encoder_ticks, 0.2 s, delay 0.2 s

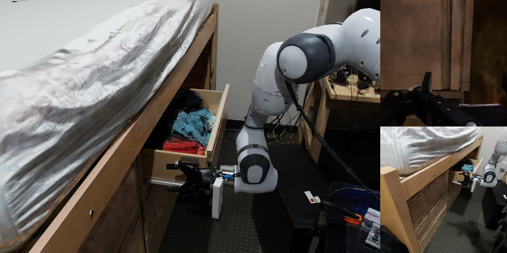R joints -27 68 1 -103 132 96 -86, 670 -120 727, 93 37 0, 0 0 100, 88. Camera 276 618 1414, 33 -79 -51, -92 -39 0
1741,2826,2056,878,3555,3144,1072,88

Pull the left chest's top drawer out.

1762,2831,2085,926,3604,3202,1083,77
